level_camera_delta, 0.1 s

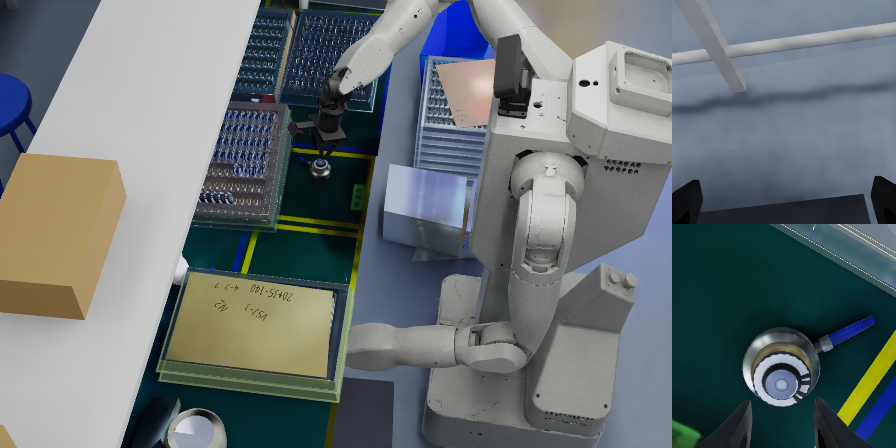R -39 1748 1679, -20 98 -7, -38 -1 92, 33. L -167 2147 1260, -79 61 8, 20 13 97, 89. Base. Camera 1830, 0 77 63, 100 0 0

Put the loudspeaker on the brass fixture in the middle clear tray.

R500507500500500500501 L500500500 B500500500
